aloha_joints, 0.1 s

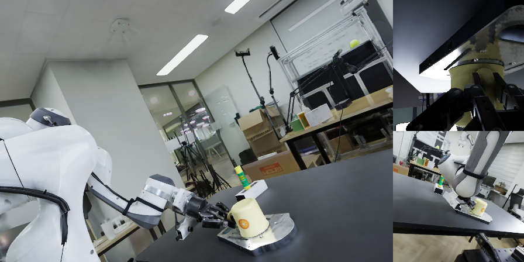R joints 81 59 -47 -123 -11 138 130, 477 85 55, 17 -80 -57, 98 19 1, 17. Camera -59 -473 335, 71 70 6, 65 -62 -44
[1.417, 1.027, -0.813, -2.144, -0.188, 2.410, 2.273, 0.21]

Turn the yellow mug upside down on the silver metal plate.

[1.403, 1.027, -0.808, -2.136, -0.193, 2.405, 2.262, 0.00]
